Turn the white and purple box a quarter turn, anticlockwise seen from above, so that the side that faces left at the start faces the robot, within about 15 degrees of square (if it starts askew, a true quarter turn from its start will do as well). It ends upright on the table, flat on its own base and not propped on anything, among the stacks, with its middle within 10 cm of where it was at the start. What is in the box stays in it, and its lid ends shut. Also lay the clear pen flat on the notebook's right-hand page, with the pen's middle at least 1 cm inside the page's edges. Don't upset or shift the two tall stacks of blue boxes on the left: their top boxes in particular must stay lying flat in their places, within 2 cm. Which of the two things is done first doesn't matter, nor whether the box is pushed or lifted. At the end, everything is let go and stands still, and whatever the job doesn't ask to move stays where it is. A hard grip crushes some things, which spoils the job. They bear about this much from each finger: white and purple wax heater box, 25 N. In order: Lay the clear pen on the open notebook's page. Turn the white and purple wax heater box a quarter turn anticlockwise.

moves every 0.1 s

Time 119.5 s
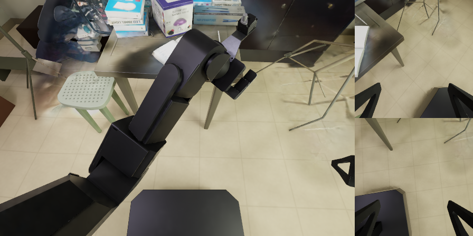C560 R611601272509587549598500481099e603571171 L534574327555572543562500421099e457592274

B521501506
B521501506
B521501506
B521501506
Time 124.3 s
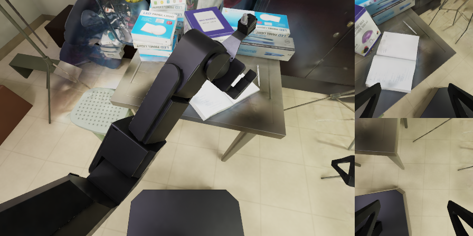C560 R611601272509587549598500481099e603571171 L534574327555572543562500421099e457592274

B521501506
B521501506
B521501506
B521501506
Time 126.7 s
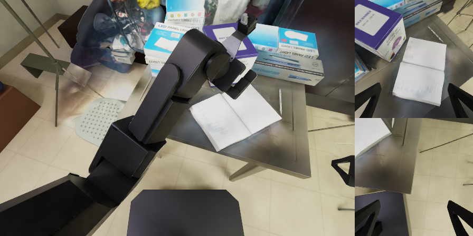C560 R611601272509587549598500481099e603571171 L534574327555572543562500421099e457592274

B521501507
B521501507
B521501506
B521501506
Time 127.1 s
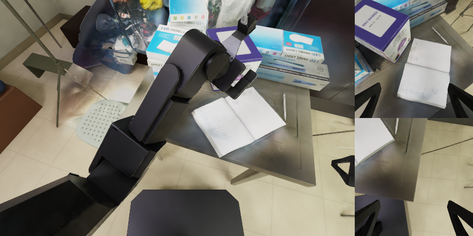C560 R611601272509587549598500481099e603571171 L534574327555572543562500421099e457592274

B521501506
B521501506
B521501507
B521501507
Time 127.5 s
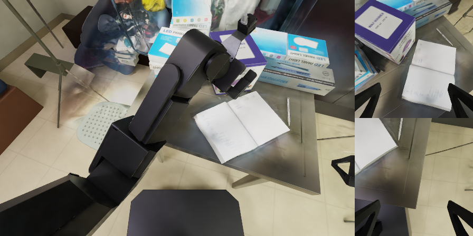C560 R611601272509587549598500481099e603571171 L534574327555572543562500421099e457592274

B521501507
B521501506
B521501506
B520501506
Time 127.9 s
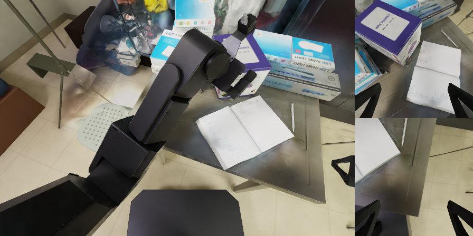C560 R611601272509587549598500481099e603571171 L534574327555572543562500421099e457592274

B520501506
B520501506
B521501506
B521501507
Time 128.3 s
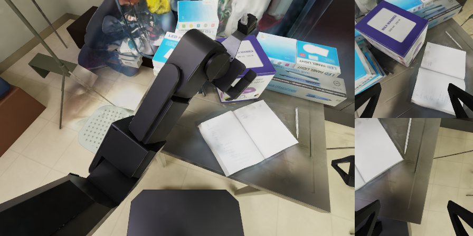C560 R611601272509587549598500481099e603571171 L534574327555572543562500421099e457592274

B521501507
B521501507
B521501506
B521501506
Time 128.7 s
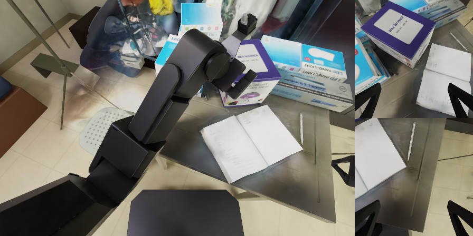C560 R611601272509587549598500481099e603571171 L534574327555572543562500421099e457592274

B521501506
B521501506
B521500506
B521500507
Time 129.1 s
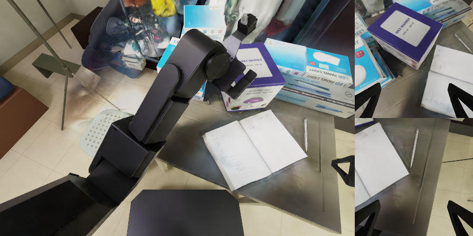C560 R611601272509587549598500481099e603571171 L534574327555572543562500421099e457592274

B521500507
B521501506
B521501507
B521501506
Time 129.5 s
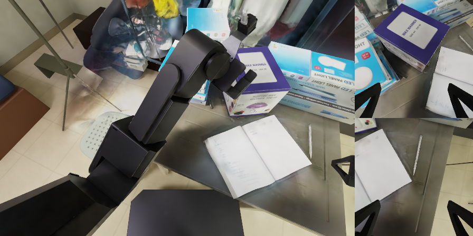C560 R611601272509587549598500481099e603571171 L534574327555572543562500421099e457592274

B521501506
B521501506
B521501506
B521501507
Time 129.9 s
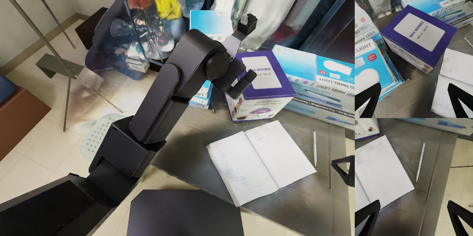C560 R611601272509587549598500481099e603571171 L534574327555572543562500421099e457592274

B521501507
B521501507
B521501506
B521501506
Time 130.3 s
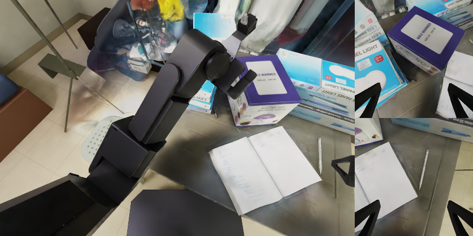C560 R611601272509587549598500481099e603571171 L534574327555572543562500421099e457592274

B521501506
B521500506
B521500506
B516500505
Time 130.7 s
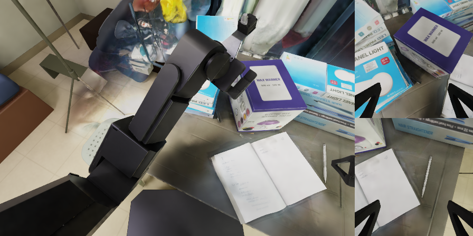C560 R611601272509587549598500481099e603571171 L534574327555572543562500421099e457592273

B511500503
B506500502
hold
hold
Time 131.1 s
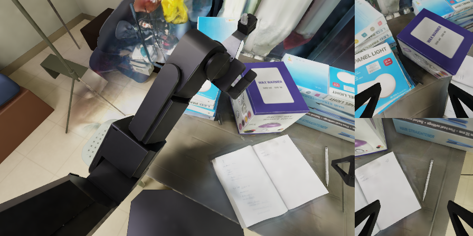C560 R611601272509587549598500481099e603572171 L534574327555572543562500421099e457592274

hold
hold
R505510503496503501460
R510520506493505502460
R513528513492506503460
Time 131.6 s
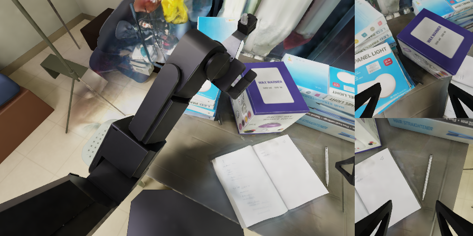C560 R613607273509590542597501476056e605573174 L534574327555572543562500421099e457592274

R517530513490507502470e523501527
R513524511492505502485e524495523
R512522509492503501500
R510522510493505502500
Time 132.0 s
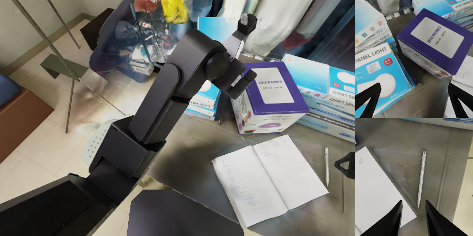C560 R618617276510595531595501468033e611574183 L534574327555572543562500421099e457592274

R510521510494504502500e516498521
R509517508495503502500e519492518
R508508503496501500500
R505506505497502500500
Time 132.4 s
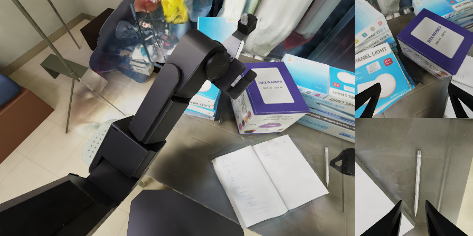C560 R621623278509597524593500463033e616573188 L534574327555572543562500421099e457592274

R504507505497502501500e512493512
R504507507e514491513
R506505504497500499500
R504506503497501500500
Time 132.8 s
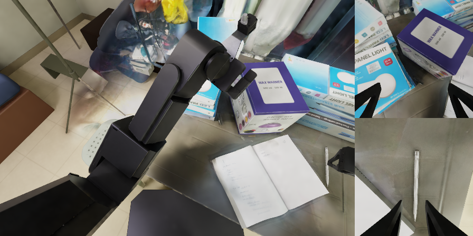C560 R622626279509598520592500461033e619571191 L534574327555572543562500421099e457592274

R503506505498501501500
R505505505498501500500e512491511
R504503505e515488511
R504499503
